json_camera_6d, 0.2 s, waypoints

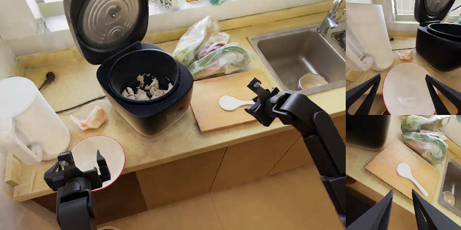R 252 -30 793, -35 -8 93, 66 -73 18, 40. L -253 120 675, -26 -55 79, 96 -22 16, 99. Camera 773, 0 -56 -83
{"right": {"position": [0.252, -0.030, 0.793], "rotation": [-0.667, -0.676, -0.315, 0.656, -0.732, 0.183], "gripper": 0.040}, "left": {"position": [-0.253, 0.120, 0.675], "rotation": [-0.089, -0.801, -0.592, 0.961, -0.225, 0.160], "gripper": 0.099}}

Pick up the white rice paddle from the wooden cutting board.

{"right": {"position": [0.268, -0.048, 0.809], "rotation": [-0.769, -0.594, -0.236, 0.558, -0.804, 0.204], "gripper": 0.040}, "left": {"position": [-0.253, 0.120, 0.675], "rotation": [-0.090, -0.801, -0.592, 0.961, -0.226, 0.160], "gripper": 0.099}}
